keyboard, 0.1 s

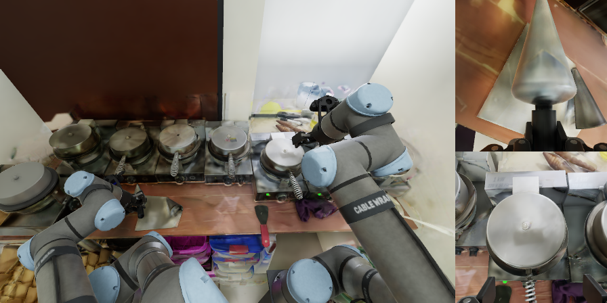R 297 481 510, -3 88 47, 100 1 4, 88. L -360 765 410, 21 94 26, 80 -32 51, 25. Camera 895, 1 71 70, 100 -2 0

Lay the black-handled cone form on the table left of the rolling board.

L> a18 f12 s3 i1 l1 x25
